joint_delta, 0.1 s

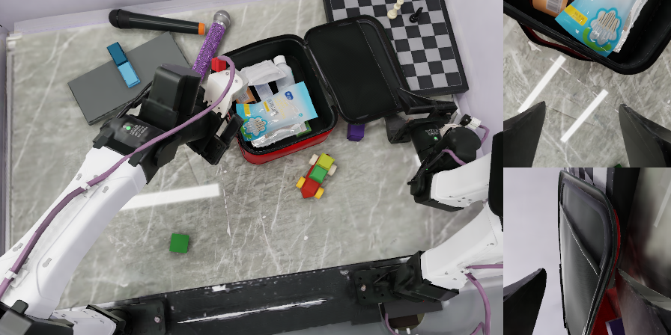R joints -25 118 24 77 -21 86, 399 -383 55, 96 -3 -27, -27 3 -96, 74. L joints -34 104 84 -36 11 13, 359 45 152, 35 -47 -81, -77 -64 4, 78. Camera 146 -5 767, 20 -2 -98, -14 -99 -1

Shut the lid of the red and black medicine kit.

R499502500502500502501 L534416434509454451501
